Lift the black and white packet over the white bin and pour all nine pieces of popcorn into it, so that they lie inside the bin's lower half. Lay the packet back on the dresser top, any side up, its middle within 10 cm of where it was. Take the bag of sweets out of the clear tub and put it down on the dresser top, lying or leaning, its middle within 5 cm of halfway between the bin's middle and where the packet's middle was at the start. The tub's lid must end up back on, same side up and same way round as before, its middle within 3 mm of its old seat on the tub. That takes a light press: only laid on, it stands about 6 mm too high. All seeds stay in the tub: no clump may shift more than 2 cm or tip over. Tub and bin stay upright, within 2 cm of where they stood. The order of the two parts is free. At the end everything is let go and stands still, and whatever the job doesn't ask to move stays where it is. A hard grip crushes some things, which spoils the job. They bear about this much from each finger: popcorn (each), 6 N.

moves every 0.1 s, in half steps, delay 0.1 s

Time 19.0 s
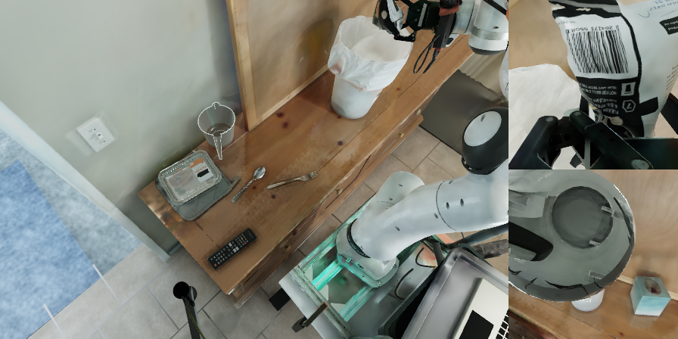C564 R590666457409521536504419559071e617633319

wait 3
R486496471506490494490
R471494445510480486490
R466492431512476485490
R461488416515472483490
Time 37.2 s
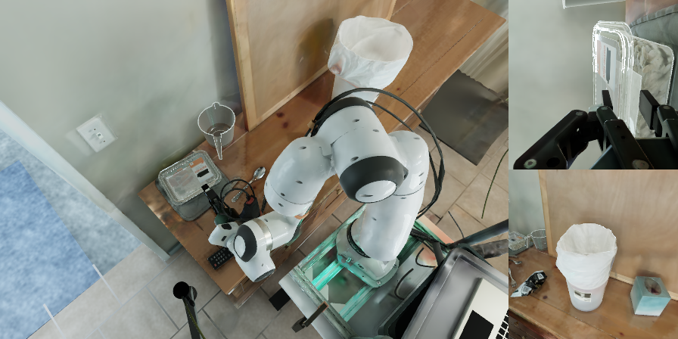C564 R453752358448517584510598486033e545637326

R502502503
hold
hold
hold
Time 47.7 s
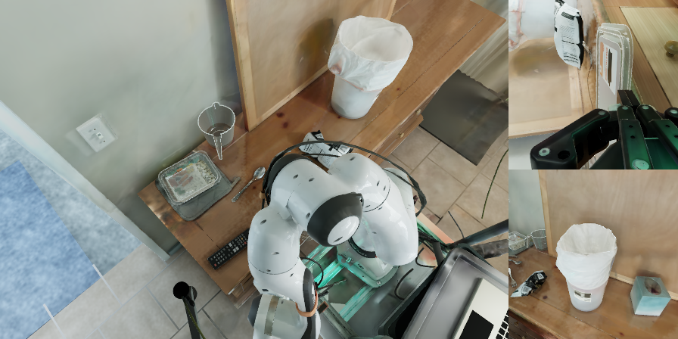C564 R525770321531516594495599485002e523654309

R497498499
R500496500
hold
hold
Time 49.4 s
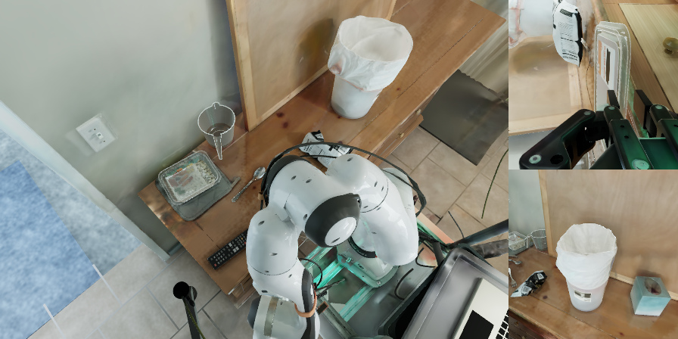C564 R524770321530516594495599485022e522655308

R504496502
R503496501
hold
hold
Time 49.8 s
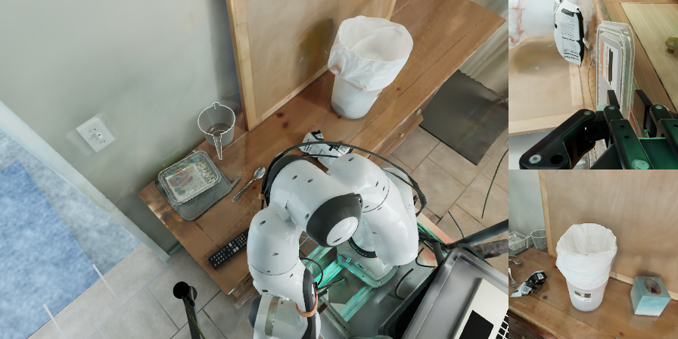C564 R524770322529515594495599486022e523654308

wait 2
R496490479
R491478461497500499500
R483438468487498502500
R479398483478494503500
R465392516468484502505
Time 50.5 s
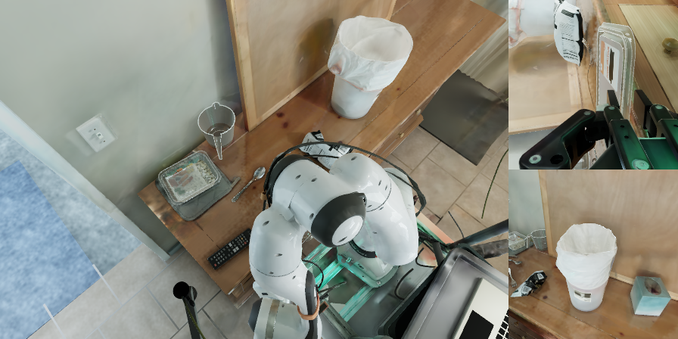C564 R523765317529520594496598481022e530649308

R457402550462476501505
R453426577460470500500
R453444589461466499500
R451452592464462500510
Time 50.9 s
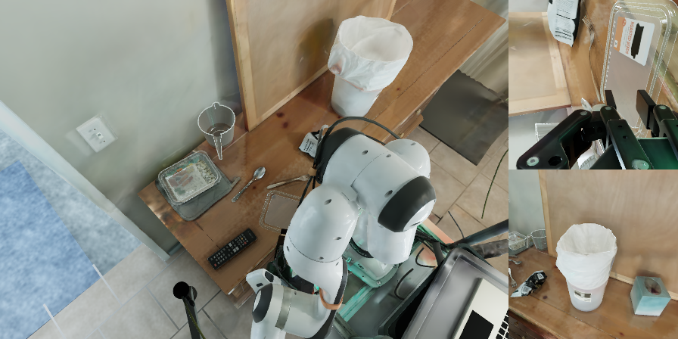C564 R516757322520541589501591458027e556633307

R445448591466460503510
R440442590467460505507
R438442587466460503500
R443450581463460503509
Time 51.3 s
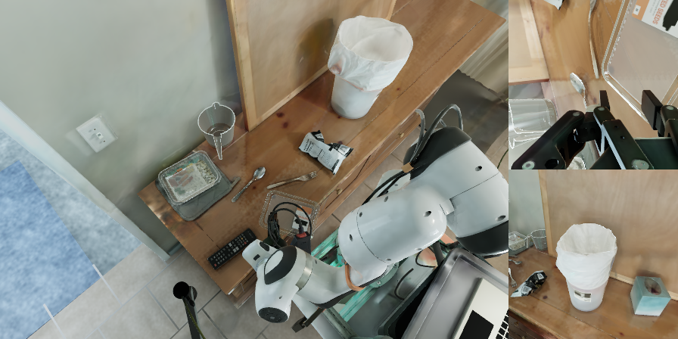C564 R507752335504558582512581442037e586629299

R447462571461460499509
R446470567460462498507
R440476566461462495500
R456486546473472496500
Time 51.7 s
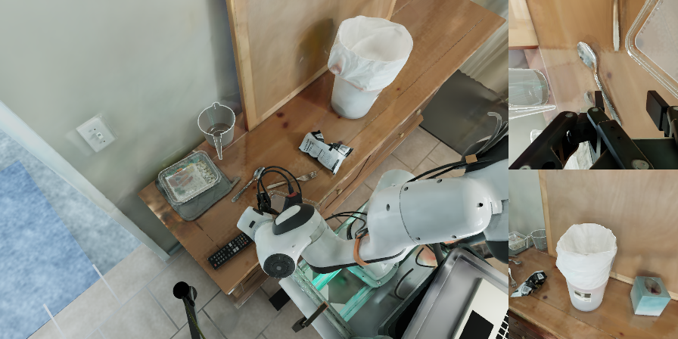C564 R498746345490574567524567430047e602631297

R450490548475474495511
R444494549472474494511
R446496545476478492508
R435498550473482492506
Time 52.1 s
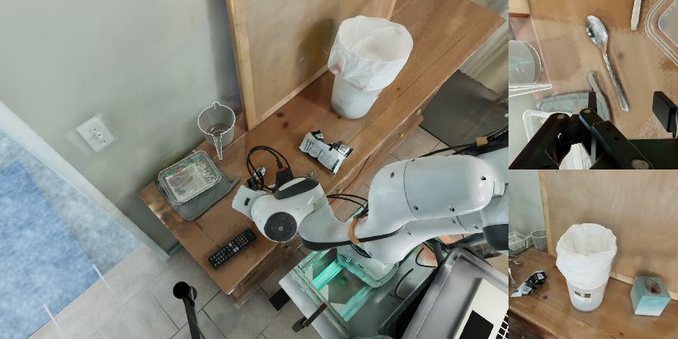C564 R492743351482582555535557426058e603630301

R423502546469484489506
R416506544468484488500
R406510543468486485506
R397516537468488485506
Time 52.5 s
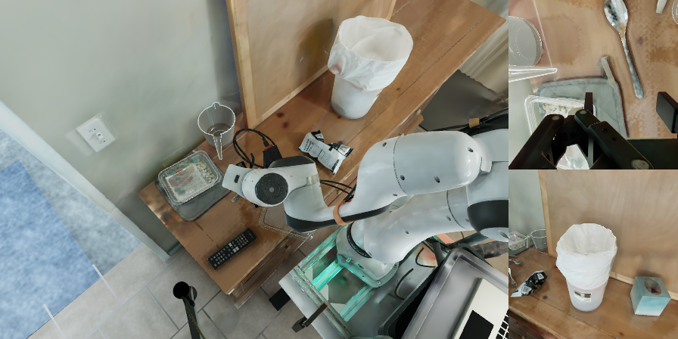C564 R483740358480589542542546422065e597628307

R390518532470488484505
R411522525477492487500
R411526525479496483506
R411526521480498480506
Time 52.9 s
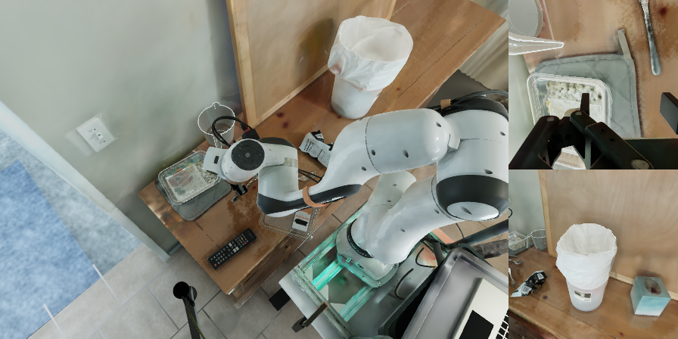C564 R471739361480594529548535419072e586626315

R401522520478500478500
R417522519483500482500
R413526521483500482506
R411528521482502481506
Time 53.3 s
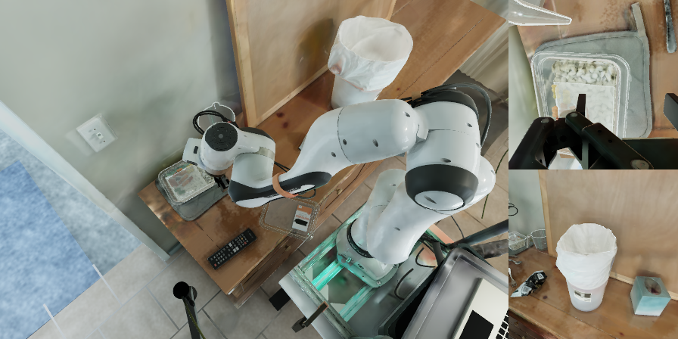C564 R459738363484597521550526418077e574627319

R405526520481502479500
R418526518485502481500
R423528518485502481505
R433530515486502483505
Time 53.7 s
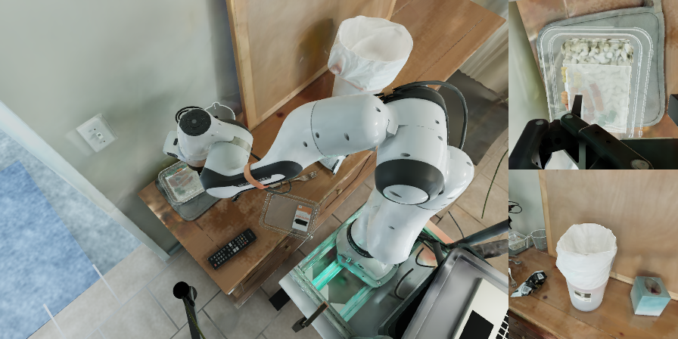C564 R448737365488598514551518416083e563629323

R439528514487502484500
R447528514490500485500
R456528513490500485500
R464528512491502487500
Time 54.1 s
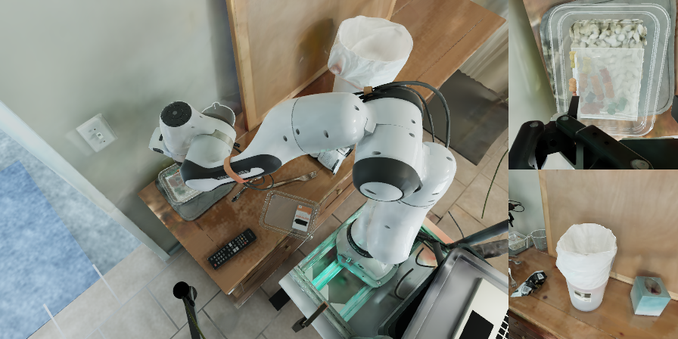C564 R441737366491599509552513416087e555632325

R469528511491502487500
R472528512491502487500
R473528510492502488500
R474528512492502488500
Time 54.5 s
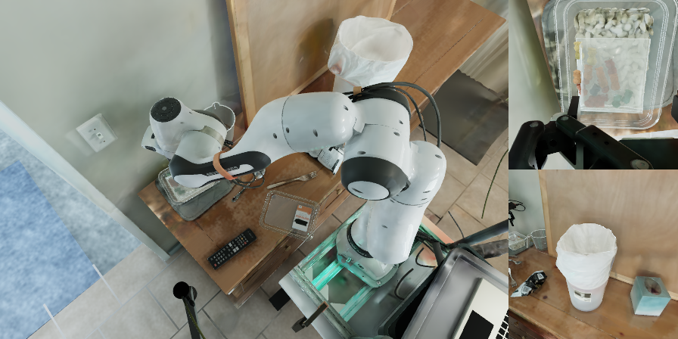C564 R437737366493599507552510415087e551634326

R481530510494502487500
R488530511495502489500
R492530510495502489500
R496530508496502491500
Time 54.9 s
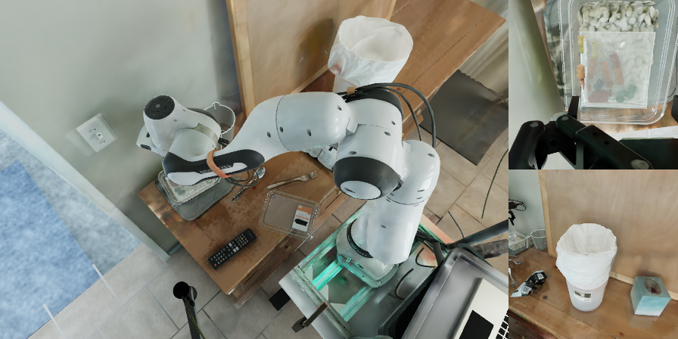C564 R435737366493600506553508415087e549635327

R498528508496502491500
R498528508496502491500
R497526507497502492500
R494520506497502495500
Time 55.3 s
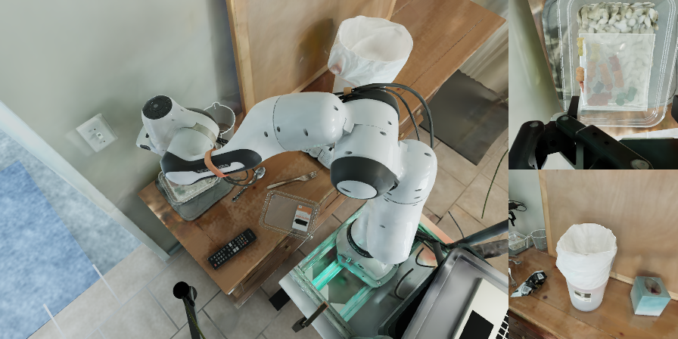C564 R436739367496600505552506415087e547636328

R495512503
hold
R501496497
R502494496
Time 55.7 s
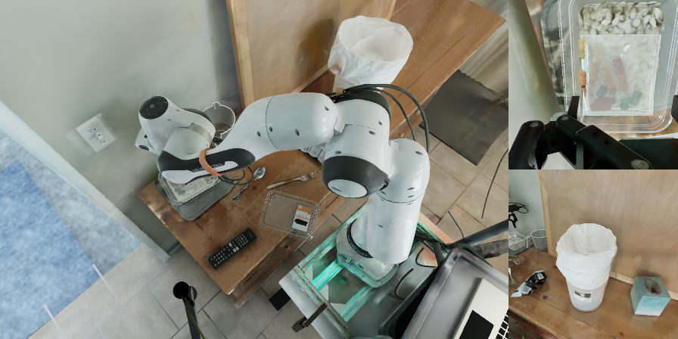C564 R435741368498600504552504415087e544637329

R504494495
R505496497
R505496497
R506496498
R506496498
R506496498
R506498498
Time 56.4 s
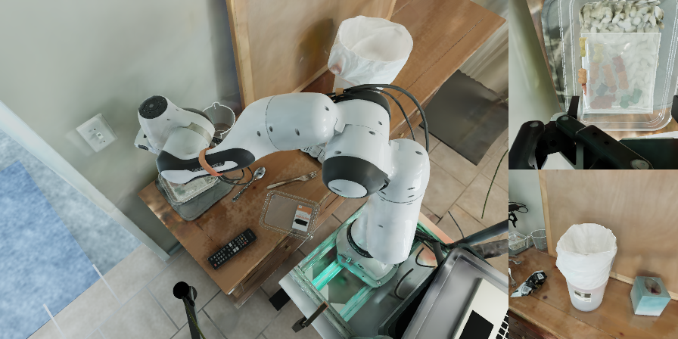C564 R434741368498600504552505415087e545637329

R506500498
R506502498
R506504498
R503502498
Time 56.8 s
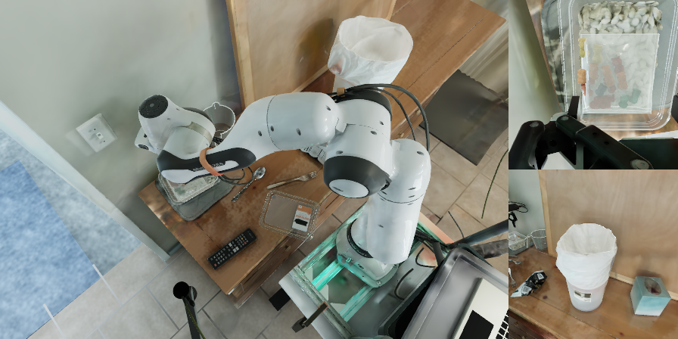C564 R435740367498600504552504415087e545637329

hold
hold
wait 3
R497530502
R497558502
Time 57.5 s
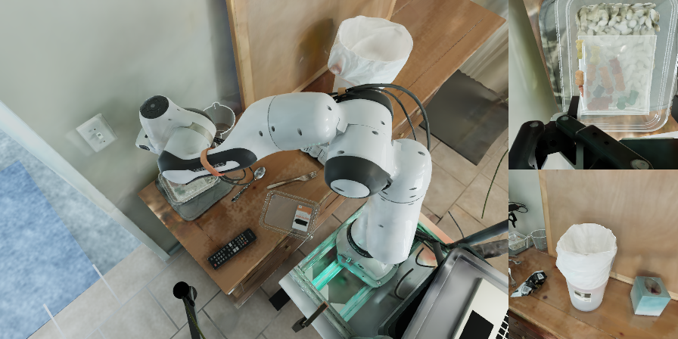C564 R436741367498600504552504415087e545637329

R497582502
R493596504
R489590505
R487576506
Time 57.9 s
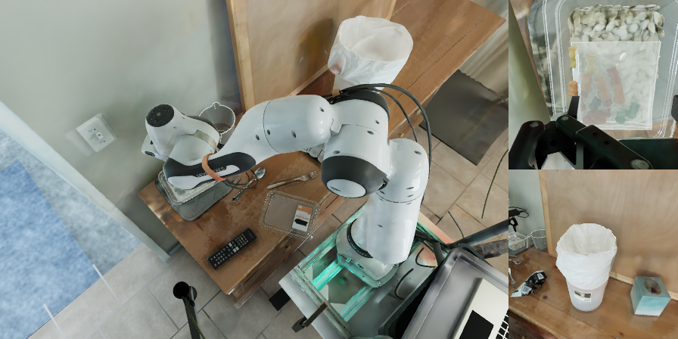C564 R437752367498600503552504415087e543638330

R486560507
R486548507
R486544507
R486544504
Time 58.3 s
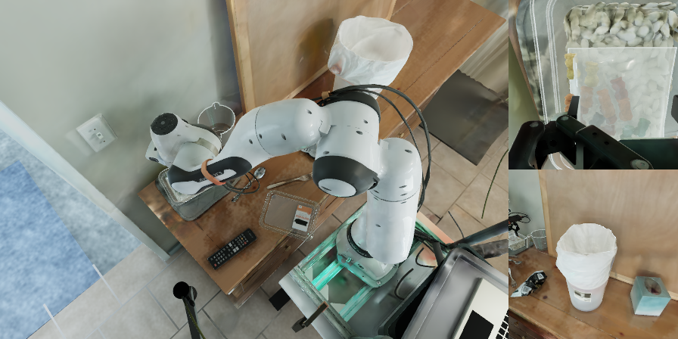C564 R437758367498600503552504415087e540640331

R488546503
R488544503
R489544502
R489548502
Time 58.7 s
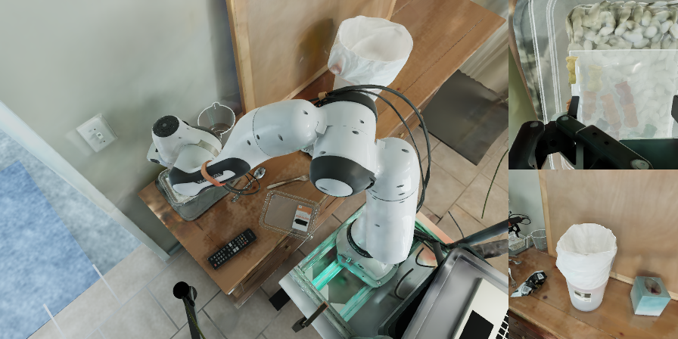C564 R436761367498600503552504415087e539641331

R489552502
R491556501
R491558501
R491558501
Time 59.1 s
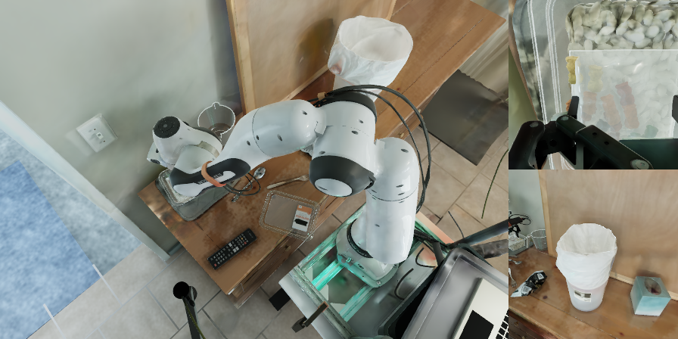C564 R436761367497600504552505415087e539641331

R491556501
R491556501
R491556501
R491556501
R491556501
R491556501
R491556501
R491518501
R491478501
R491440501
R494404502
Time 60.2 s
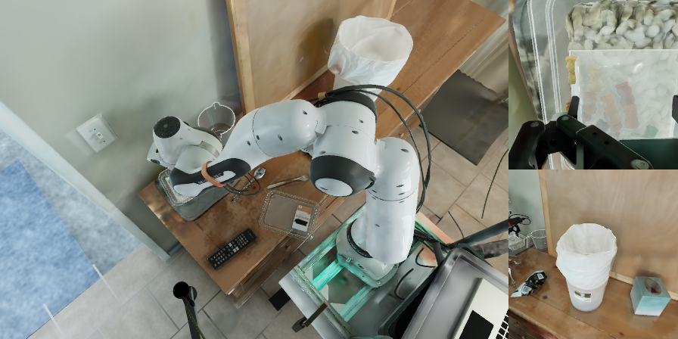C564 R436760367497600503552505415087e541640331

R494374502
R497360502
R499398503
R499442503
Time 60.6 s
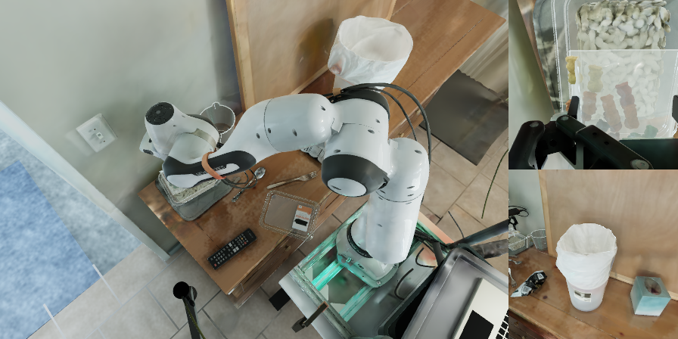C564 R435742367496600503552505415087e545637329

R501482504
R498502504
R496506505
R494504506
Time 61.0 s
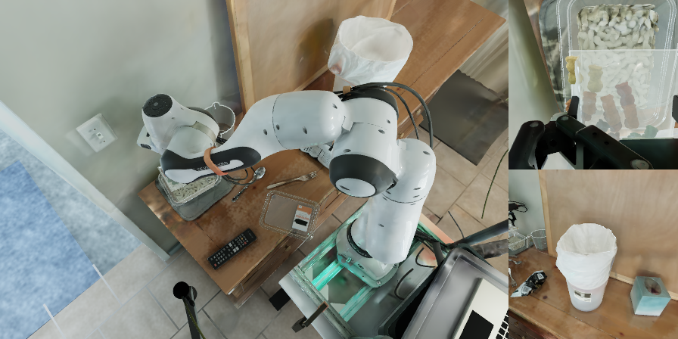C564 R436739367497600503552505415087e547636329

R490502507
R490500507
R492500506
R496500505
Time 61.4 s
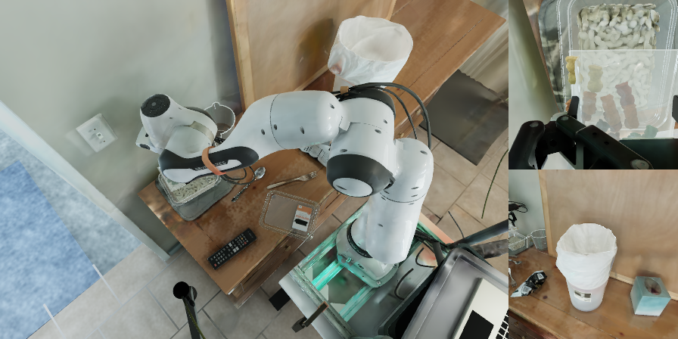C564 R435740367497600503552504415087e546637329

hold
hold
hold
hold
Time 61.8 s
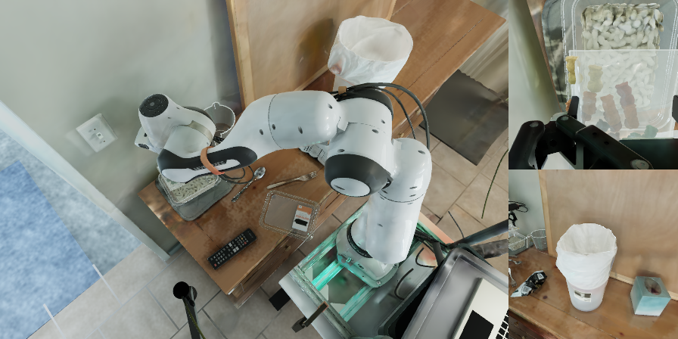C564 R435740368498600504552504415087e546637329

hold
hold
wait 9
R533494500501516502500
R562492500502530503500
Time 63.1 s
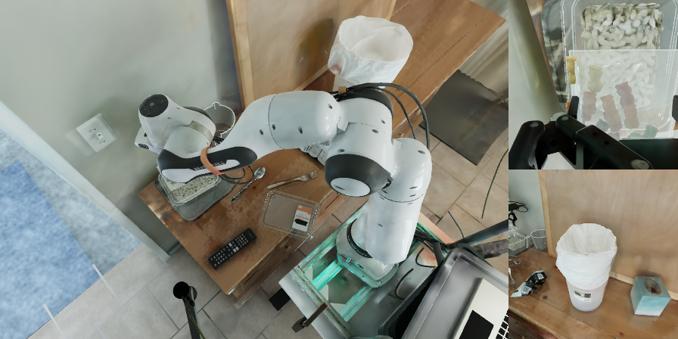C564 R435740368498600504551504414087e547636329

R562490500502528503500
R579486500504534507500
R588486502507540510500
R573490502505532511500
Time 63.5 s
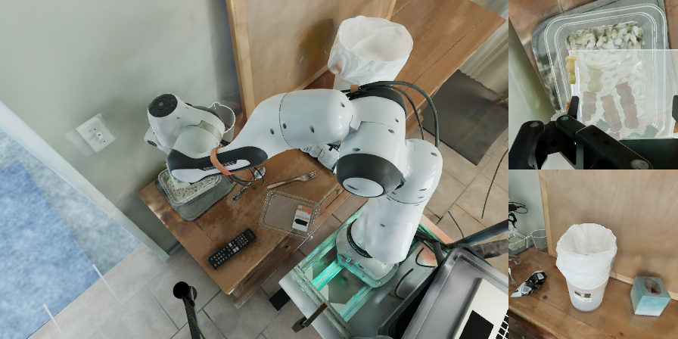C564 R444738368499600505535505406087e553633327

R580490502505536511500
R587490505505540511500
R571492506504532509500
R578492509505536511500
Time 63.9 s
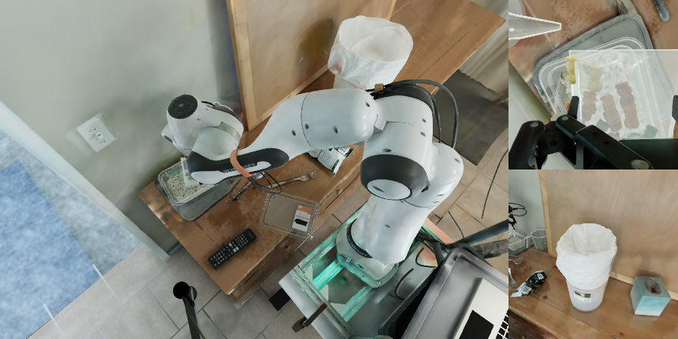C564 R455737368498600507517508402087e562630324

R584492511505540511500
R567496511505532511500
R574496514505536511500
R581496518503540512500
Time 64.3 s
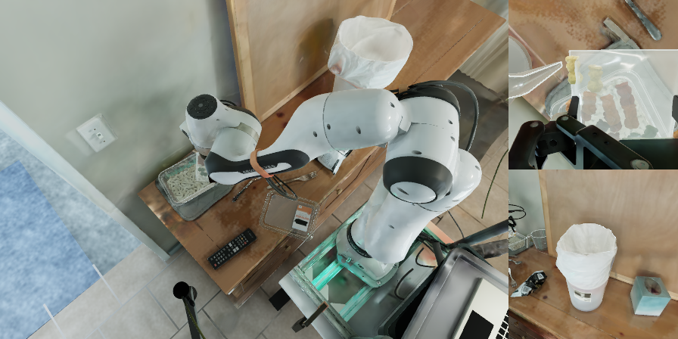C564 R465736369498600510499510400087e571627321

R565496515503532512500
R571496520505536511500
R578496523506540513500
R561498520505532511500
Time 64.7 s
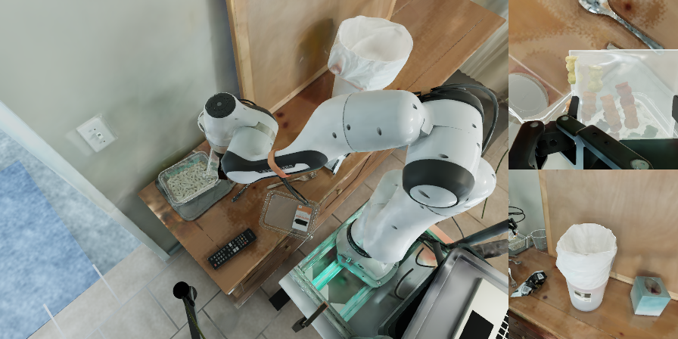C564 R476736372498599512479511403087e579626318

R568500522503534512500
R574500528503540512500
R559500523503532512500
R565500529505534511500
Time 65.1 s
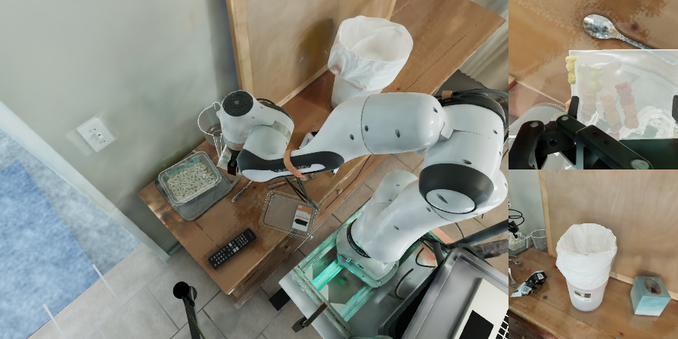C564 R486736376498599514461512409087e586626315

R570500530506540513500
R557500525505532511500
R564502527503534512500
R569502531503538512500
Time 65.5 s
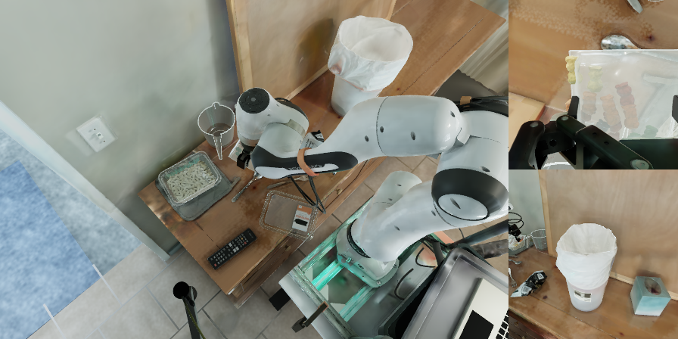C564 R495736381499599516446513417087e591627312

R555502528503532512500
R561502531505534511500
R568502534506538513500
R554502527505532511500
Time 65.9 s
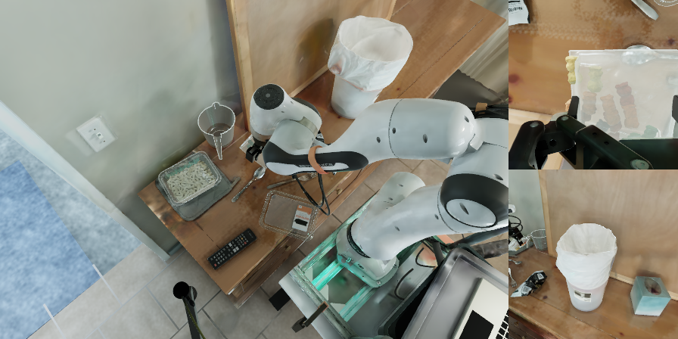C564 R505736386500598518431513429087e595627308

R560502530503534512500
R567502532504538514500
R554502527505530511500
R560504530505534511500
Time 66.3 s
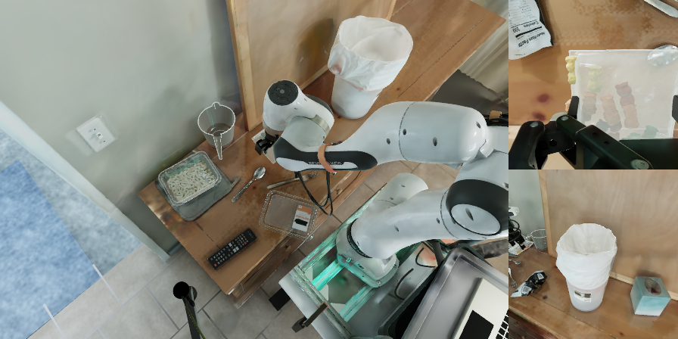C564 R515737391501598520418512444087e598628305

R566504531506538513500
R553504525505532511500
R560504530505534511500
R564504532506538513500
